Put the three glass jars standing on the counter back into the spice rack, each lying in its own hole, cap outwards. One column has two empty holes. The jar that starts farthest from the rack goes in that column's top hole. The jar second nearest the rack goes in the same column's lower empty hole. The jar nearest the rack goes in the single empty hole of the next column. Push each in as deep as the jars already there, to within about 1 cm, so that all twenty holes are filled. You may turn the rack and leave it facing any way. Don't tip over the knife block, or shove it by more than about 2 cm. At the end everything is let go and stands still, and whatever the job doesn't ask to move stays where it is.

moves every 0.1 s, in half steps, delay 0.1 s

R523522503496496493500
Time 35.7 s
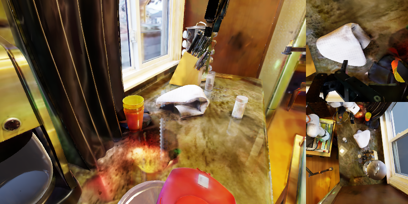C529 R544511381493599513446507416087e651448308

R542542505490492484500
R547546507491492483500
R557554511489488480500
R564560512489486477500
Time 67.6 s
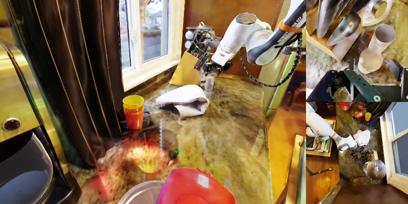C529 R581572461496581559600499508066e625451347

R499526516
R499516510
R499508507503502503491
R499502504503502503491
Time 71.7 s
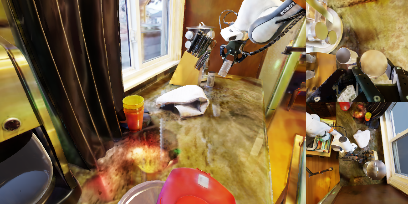C529 R602553461506588548575527440045e639447334

R514466508489546531490
R511464508487544533490
R509466508489544534490
R506466511489544534490
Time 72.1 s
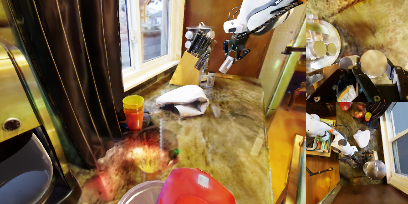C529 R605549463504591541555533423045e640447335

R504466510489544534490
R501466510487542535490
R500466511487542535490
R499466513489542537490
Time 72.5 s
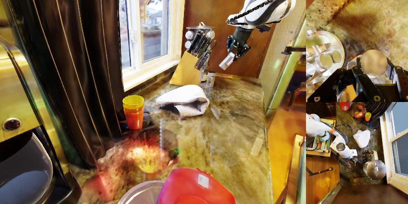C529 R607545465498593536530535411045e640447335

R497468514489542537490
R494470514489542537490
R493470516489540537490
R492470517489540537490
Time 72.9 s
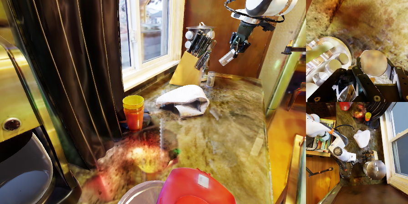C529 R608542466489594532503533406045e641447335

R490470518489540537490
R489470520489540540490
R486468520489540540490
R486468520489538540490
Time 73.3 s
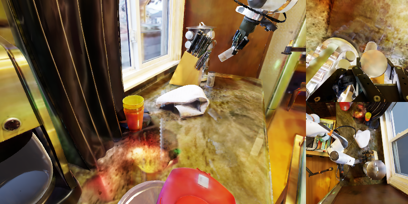C529 R608538468478593530478525406045e641447335

R485468518492538540490
R483466520492538540490
R482466518490538541490
R479466518492538542490
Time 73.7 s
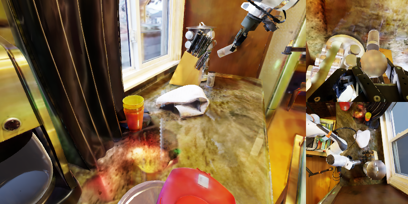C529 R606535470468589531455514412045e642447336

R479464518492536542490
R479466518493534541490
R480466517495532540490
R485472513497522528490
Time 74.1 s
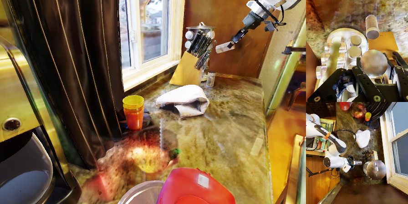C529 R604531472457584533438499421045e642447336

R490478510502514518490
R494482509504508510490
R494482509504504507490
R496484507506502506490
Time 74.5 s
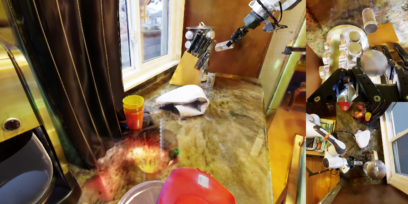C529 R603531472454582534434495425045e642447336

R496484507506502506490
R497486506506500506490
R499490501
R500494500
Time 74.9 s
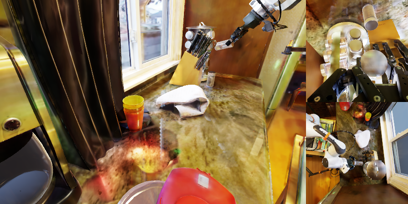C529 R603529473453580536433494426045e642447336

hold
hold
hold
R500504497
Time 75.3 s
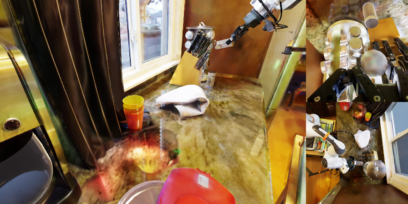C529 R603528474452580537434495425045e643447335

R500504497
R500504497
R500504497
R500504497
hold
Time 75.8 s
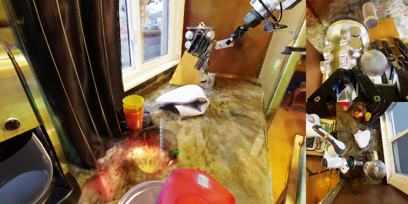C529 R603528473452580536434495425045e643447335

hold
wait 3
R497526511496502496490
R493554521493502490490
R492562525491502489490
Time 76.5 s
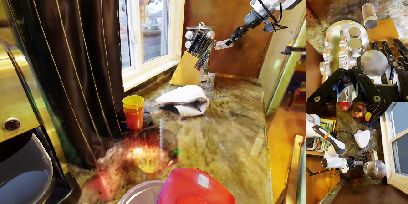C529 R602530473452580536434494425045e641447337

R496560535489500483490
R500550545486500480490
R495530554486500480490
R488520555484502482490
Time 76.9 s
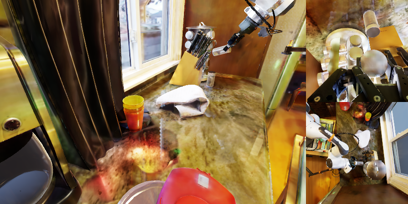C529 R601538476457585532435495425045e635449342

R480518554487502485490
R476520550490504487490
R475522545491504492490
R471524541491504494490
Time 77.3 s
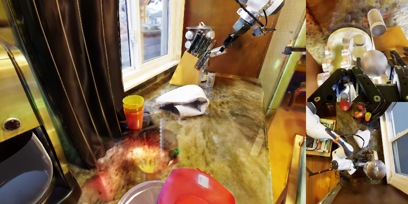C529 R598540481461587530435497424045e629451347

R472522537492504497490
R472520534492504497490
R478516528492504497490
R483510526493504499490
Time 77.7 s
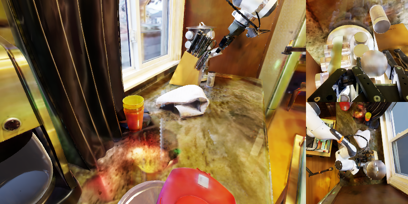C529 R594542485462588529435497424045e625453351

R489504520496504501490
R493500516497504506490
R494502511501504510490
R497508511507502513490
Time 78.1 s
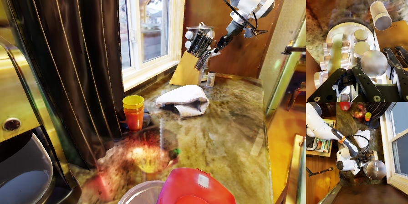C529 R593542486461587530434496425045e624453352

R497512511511500517490
R496514510516500518490
R496514507516500518490
R496514504516500518490
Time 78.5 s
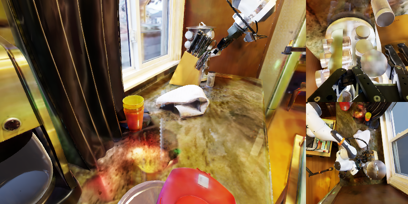C529 R593544488453581536434495425045e624453352

R493516504514500517490
R492516503513498515490
R493512501507498510490
R492512503504498507490
